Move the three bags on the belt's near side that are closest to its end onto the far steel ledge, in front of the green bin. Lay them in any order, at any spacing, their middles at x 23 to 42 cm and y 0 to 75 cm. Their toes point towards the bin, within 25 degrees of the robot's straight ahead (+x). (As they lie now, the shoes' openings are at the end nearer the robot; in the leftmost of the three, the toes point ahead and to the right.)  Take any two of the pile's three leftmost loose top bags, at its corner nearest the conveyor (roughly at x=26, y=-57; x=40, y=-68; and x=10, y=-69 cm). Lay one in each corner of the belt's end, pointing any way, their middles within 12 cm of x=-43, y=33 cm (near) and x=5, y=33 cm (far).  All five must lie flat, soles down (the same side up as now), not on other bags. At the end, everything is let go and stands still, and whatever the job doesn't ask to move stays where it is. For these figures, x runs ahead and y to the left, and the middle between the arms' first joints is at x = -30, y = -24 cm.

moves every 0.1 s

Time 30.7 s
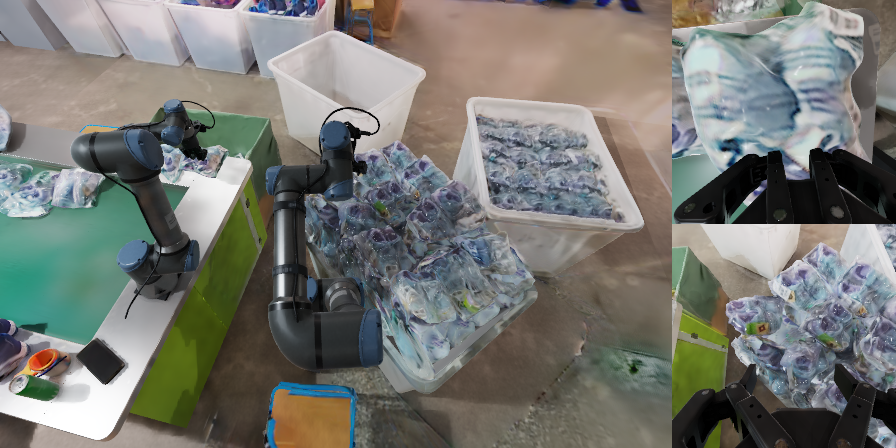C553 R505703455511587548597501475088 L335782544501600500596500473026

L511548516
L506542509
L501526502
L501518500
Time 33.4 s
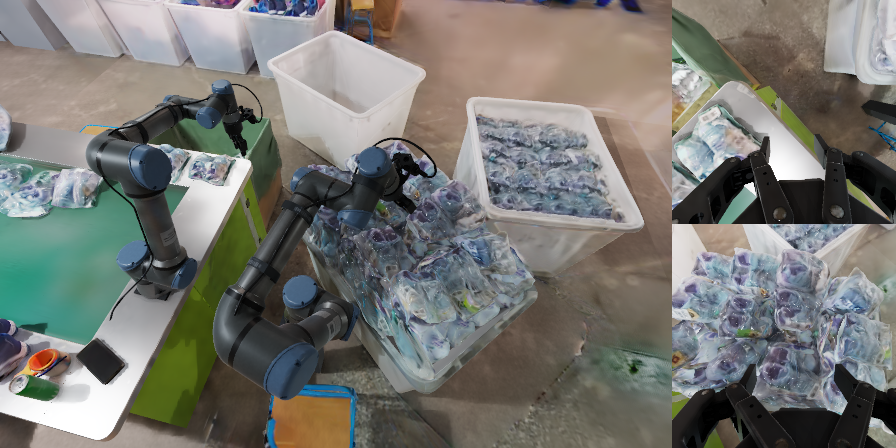C553 R548703419537587533566501425088 L394754535500600500558500419055

R525500457499515500500 L576490485500530500500
R519500464500512500500 L576491485500530500500
R516500468500511500500 L576491484500529500500
R511500478500507500500 L576491485500529500500
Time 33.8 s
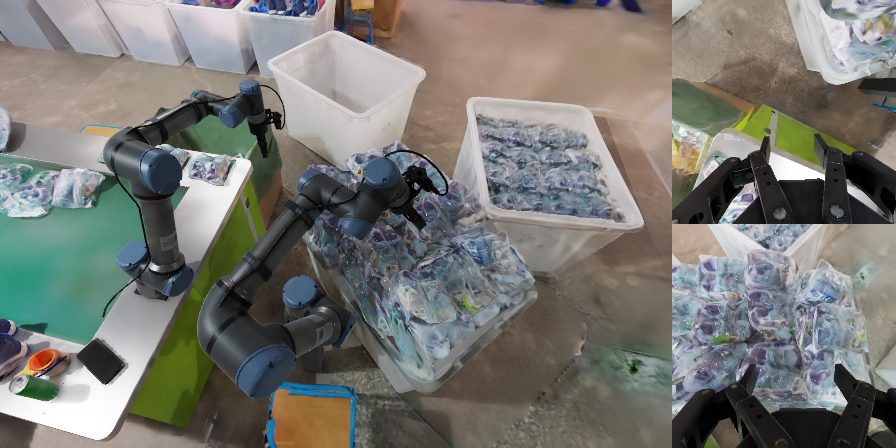C553 R555703406541587527554501416088 L422751530500600500525500403055

R507500484500505500500 L576491485500529500500
R503500493 L576492485500527500500
R501500497 L575492484500525500500
L576496484500523500500
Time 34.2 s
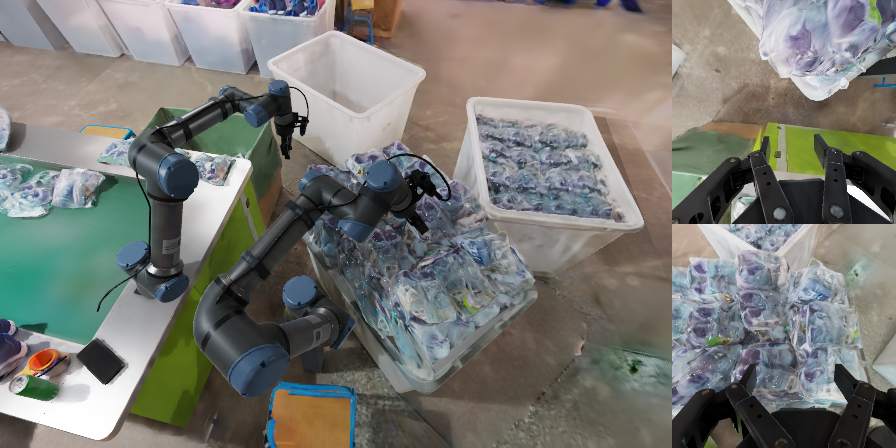C553 R556703403542587526551501414088 L449748524500600500491500400055

L576499484500521500500
L571508486500517500500
L565514487500514500500
L546524491500510500500
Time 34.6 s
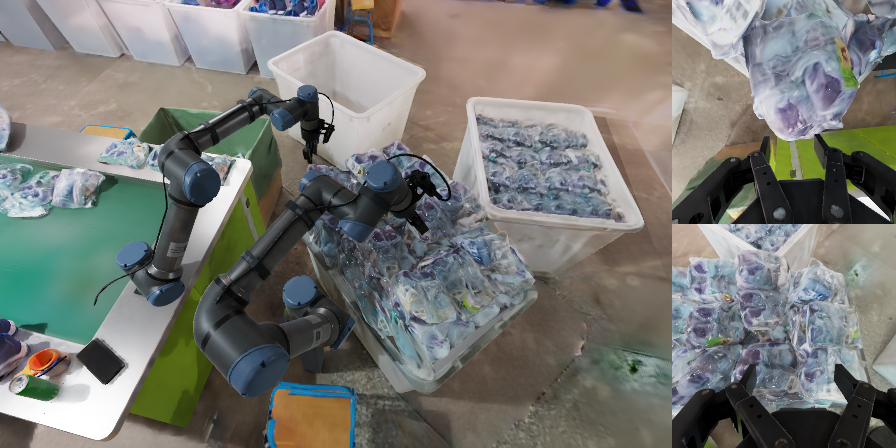C553 R556703403542587526551501414088 L474751519500600500471500404055

L532528493500507500500
L514525497
L507519498
L500509500
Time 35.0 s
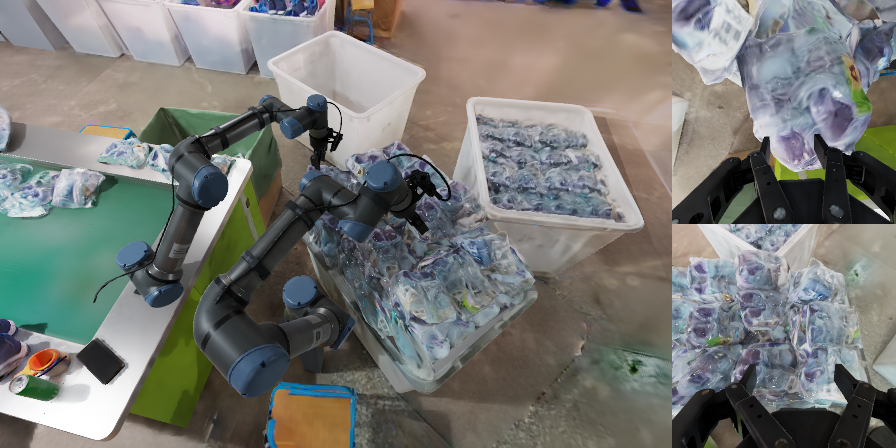C553 R556703403542587526551501414088 L480758518500600500467500406055

L500505500
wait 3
L501503497
L501505494500498500500
L502507492
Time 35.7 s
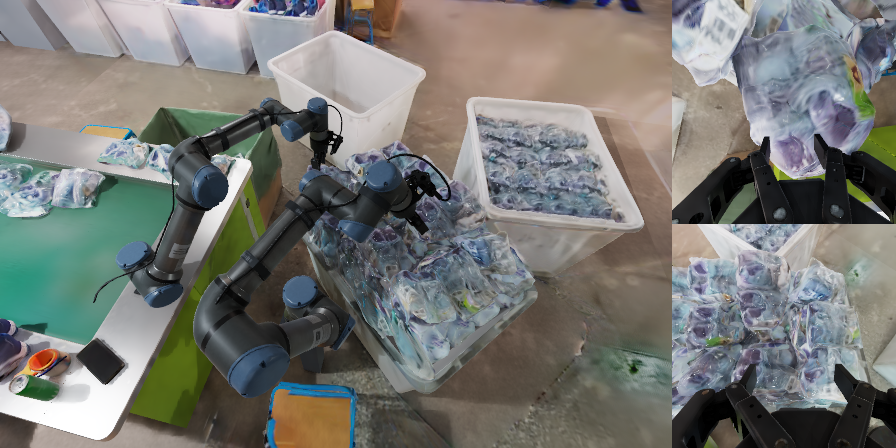C553 R556703403542587526551501414088 L480761517500600500468500405055

L502505492501497500500
L502504492
L500505495
L500506498
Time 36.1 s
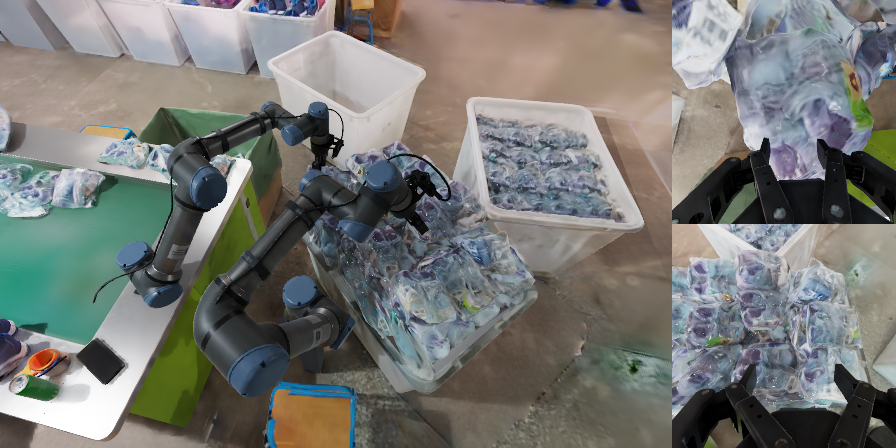C553 R556703403542587526551501414088 L480763515500600500469500405055

L500509500
L500510500
L500511500
L499512500
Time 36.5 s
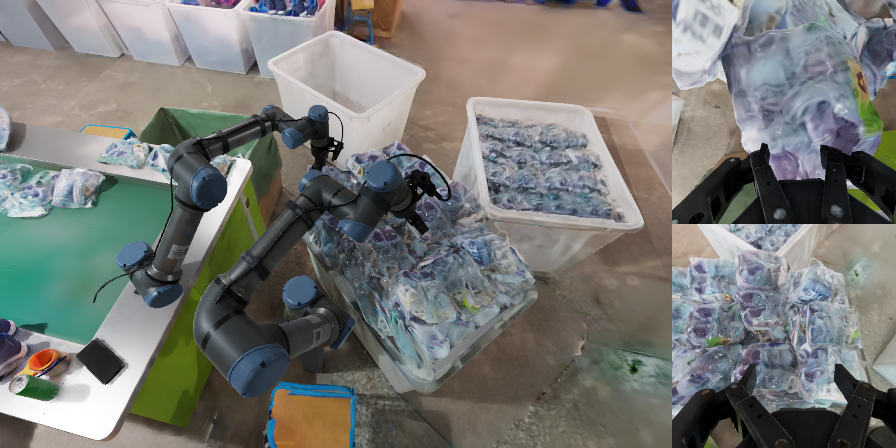C553 R556703403542587526551501414088 L481767515500600501469501405055

L499511500
L499511500
L500510500
L500507500499499500460
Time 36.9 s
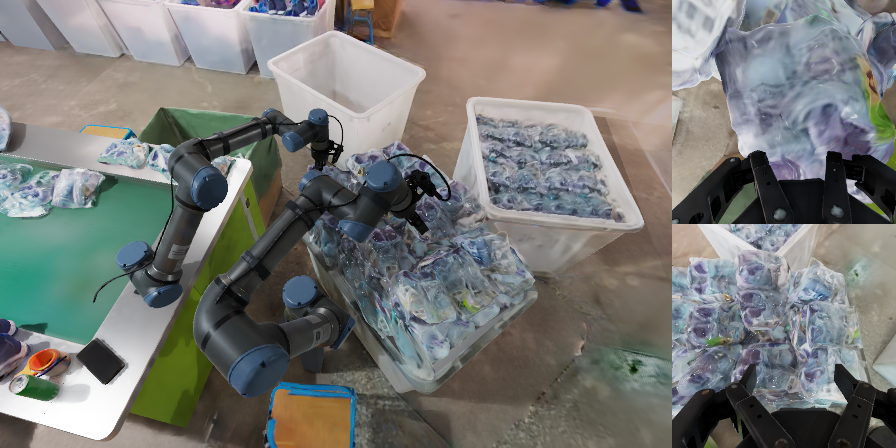C553 R556703403542587526551501414088 L480770515500600501469501405055

L500505500500499500460
L500502500500499500460
L499501502500500500462
L499498501500500500475
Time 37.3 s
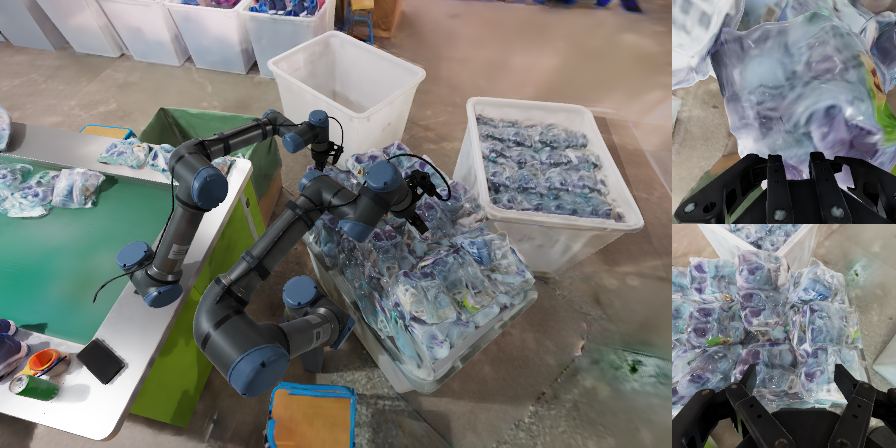C553 R556703403542587526551501414088 L480771514500600500470500405025

L500499501500500500476
L499499501500500500476
hold
hold
hold
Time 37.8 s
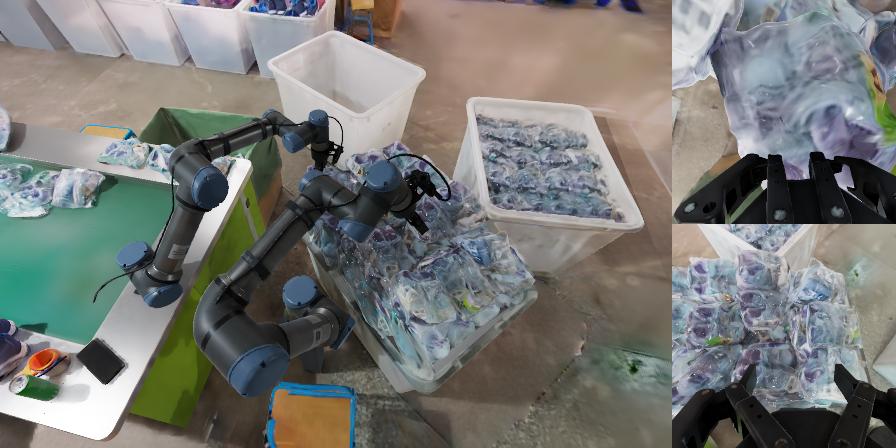C553 R556703403542587526551501414088 L480772515500600500470500405025

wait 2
L500492500
L500485500
L497469500
L494458499
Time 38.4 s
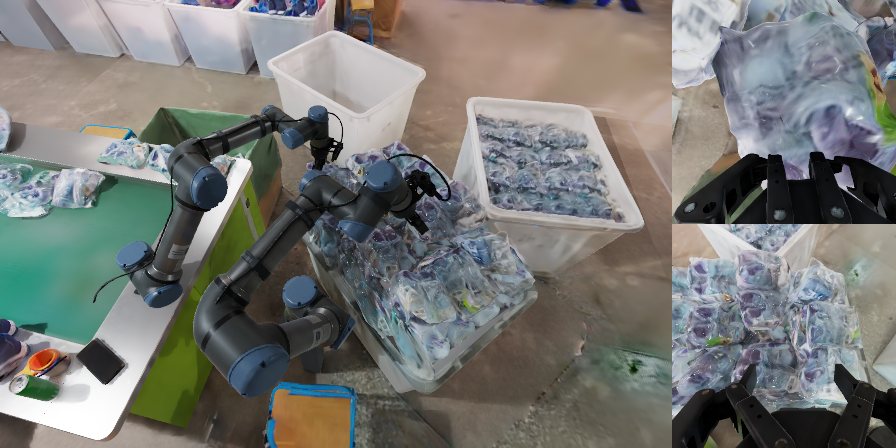C553 R556703403542587526551501414088 L480765515500600500470500405025

L473456498
L455464496
L432479494500498500490
L426487493
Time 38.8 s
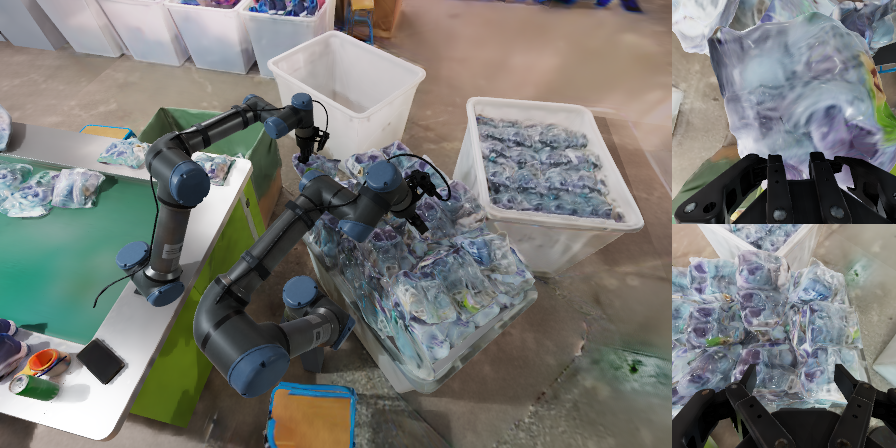C553 R556703403542587526551501414088 L463753513500600500471500404025

L419498492500494500490
L420501493500492500490
L420506493500488500490
L420506493500487500490
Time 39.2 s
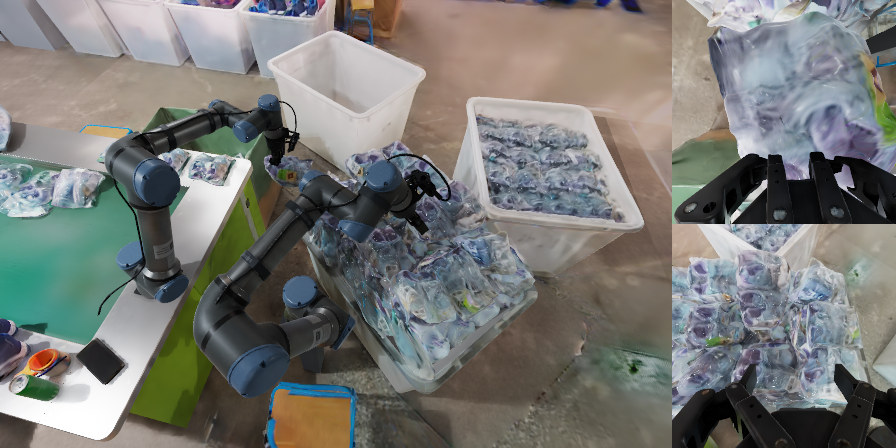C553 R556703403542587526551501414088 L434754510500600500481500402025

L420506492500485500490
L420506492500484500490
L420507493500483500490
L420507493500482500490
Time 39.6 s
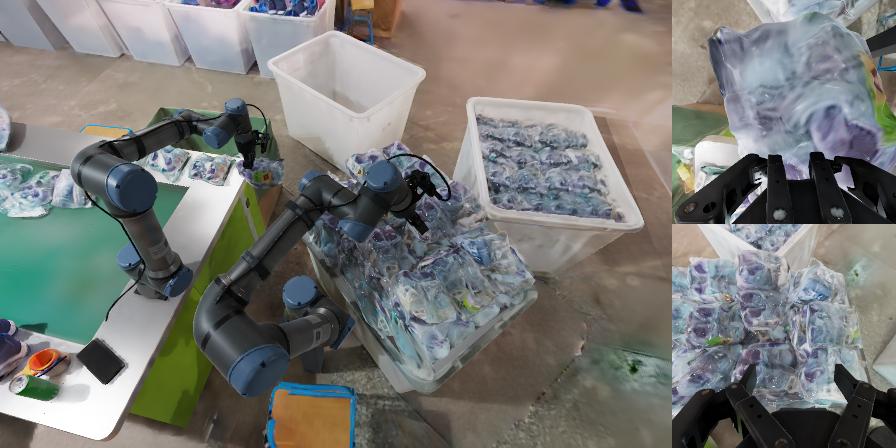C553 R556703403542587526551501414088 L405756508500600500502500400025

L420507493500481500490
L419506492500480500490
L419507492500480500490
L420507493500480500490
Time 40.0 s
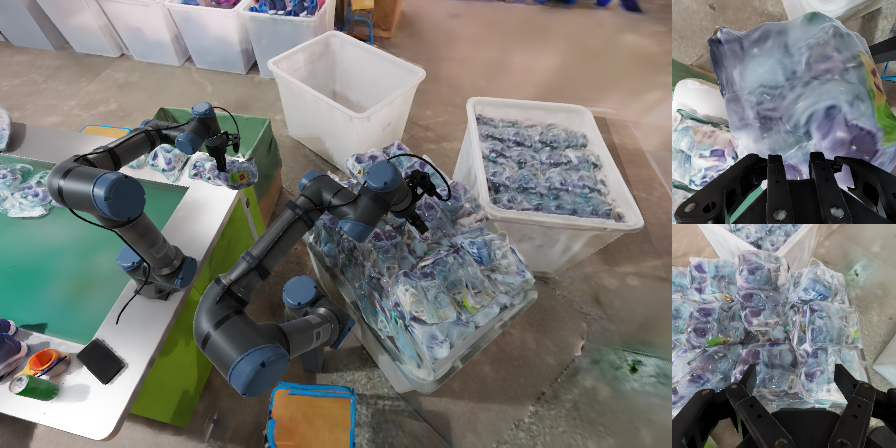C553 R556703403542587526551501414088 L375758505500600500526500403025

L420507493500479500490
L420507493500479500490
L420507492500479500490
L420507492500480500490
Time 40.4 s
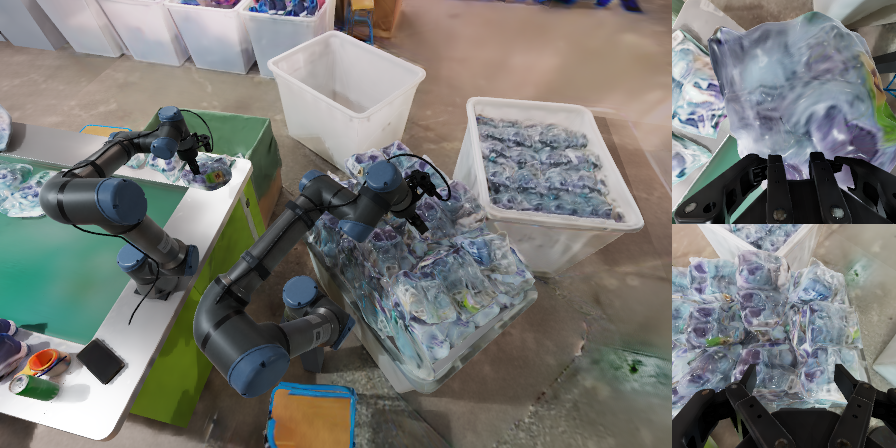C553 R556703403542587526551501414088 L346760502500600500550500414025

L420507492500480500490
L420507492500480500490
L420508493500481500490
L420509493500481500490
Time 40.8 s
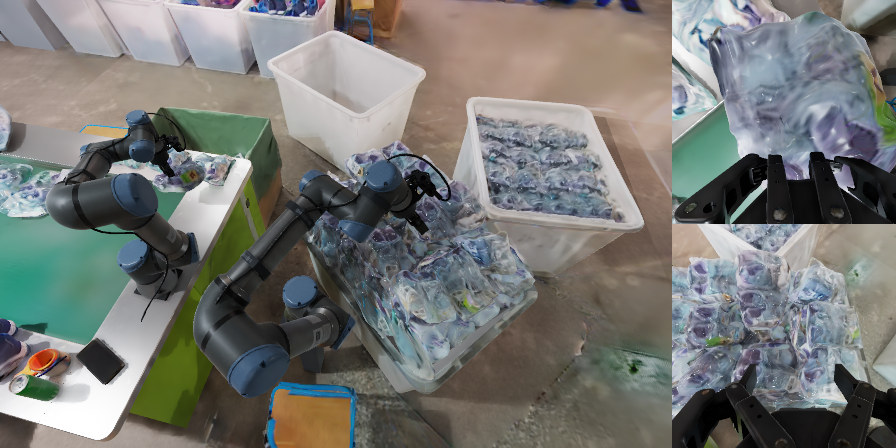C553 R556703403542587526551501414088 L317762499500600500570500429025

L420512493500483500490
L421515492500483500490
L423523492500485499490
L425528492500486499490
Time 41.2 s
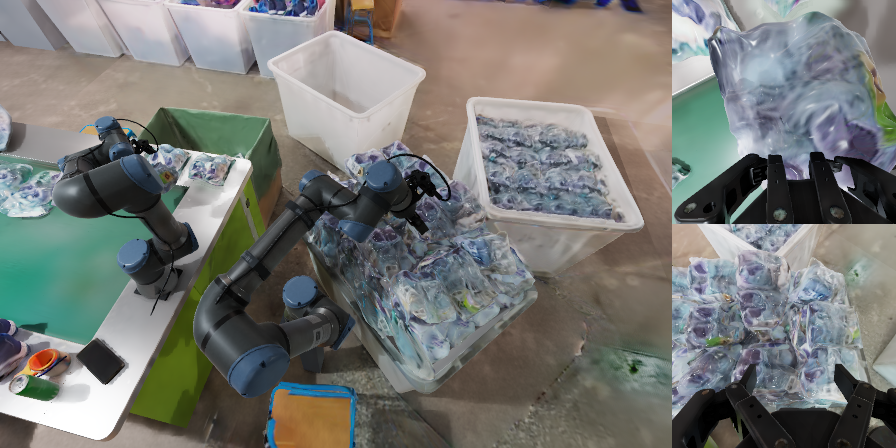C553 R556703403542587526551501414088 L289768497500600500583500445025

L431539493500489499490
L436547494500490500490
L454556495499493500490
L468559496499495500490
